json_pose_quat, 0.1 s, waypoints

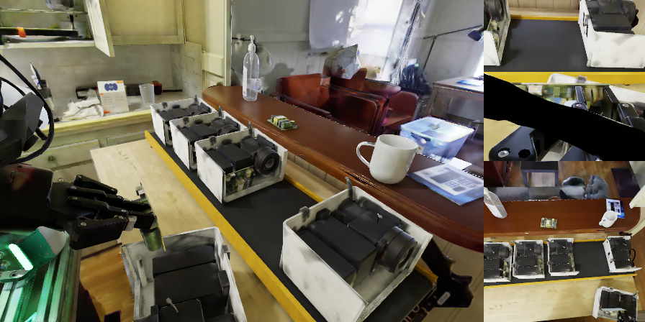R 286 -293 245, 85 13 -51, 18 -98 6, 24. Camera 313 -607 496, 32 81 -49, 94 -35 3
{"arm": {"position": [0.286, -0.293, 0.245], "rotation": [0.021, -0.863, -0.093, -0.497], "gripper": 0.024}}

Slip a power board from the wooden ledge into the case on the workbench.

{"arm": {"position": [0.253, -0.303, 0.217], "rotation": [-0.008, -0.862, -0.005, -0.507], "gripper": 0.000}}
